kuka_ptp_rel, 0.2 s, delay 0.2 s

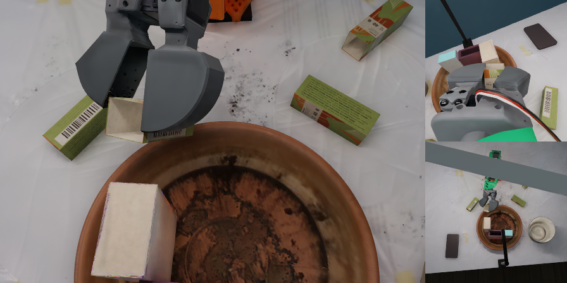R joints 12 -46 48 30 80, 232 -67 140, 83 -19 -53, -33 -92 -19, 28. Camera 363 -8 359, -42 -1 -91, 4 100 -3

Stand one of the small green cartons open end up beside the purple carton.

PTP_REL {A1 -4.10, A2 1.63, A3 5.27, A4 -11.42, A5 3.74}
GRIP(17.7)
